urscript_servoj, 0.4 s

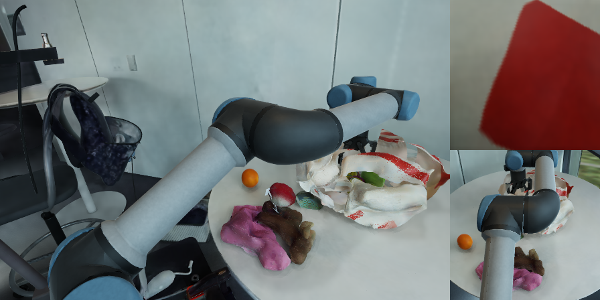R joints -167 -24 27 -86 -94 -25, 799 306 77, -10 -10 -99, 63 -78 1, 60. Camera 106 -241 546, 32 84 -44, 92 -39 -9
servoj([-2.9122, -0.4208, 0.4675, -1.4929, -1.6430, -0.4413])
rq_move(76)

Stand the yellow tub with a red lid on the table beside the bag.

servoj([-2.9130, -0.4166, 0.5597, -1.5771, -1.6399, -0.4494])
